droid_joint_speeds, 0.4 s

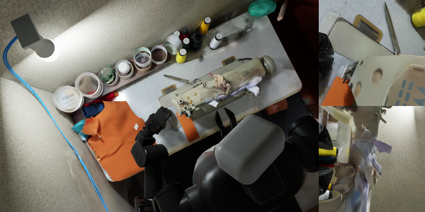R joints 24 -14 28 -62 64 -68 -86, 188 -126 108, 91 5 41, 0 -99 11, 33. L joints 18 24 -15 -129 -26 46 -59, 306 94 23, 26 -59 -77, -90 -43 2, 3. Camera 248 165 1269, 8 -4 -100, -44 -90 0

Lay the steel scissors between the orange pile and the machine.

[0.00, 0.00, 0.00, 0.00, 0.00, 0.00, 0.00, 0.64, -0.51, 0.24, -0.08, 0.33, 0.14, -0.27, -0.40, 0.82]
